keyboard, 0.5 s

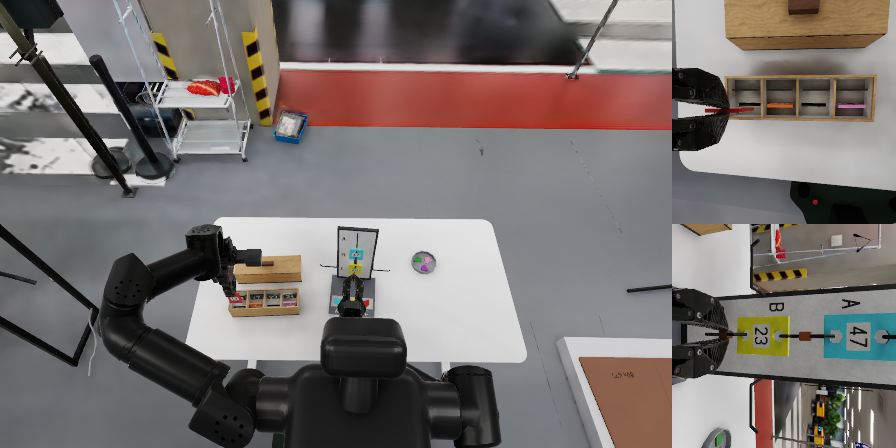R 63 1183 585, 8 17 98, 100 0 -8, 10. L -343 1163 523, 1 99 -12, 5 -12 -99, 5. Camera 1324, 0 82 57, 100 0 0

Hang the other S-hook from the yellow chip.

R> a1 r1 z10 L> d62 r7 w6 i2 q5 x5
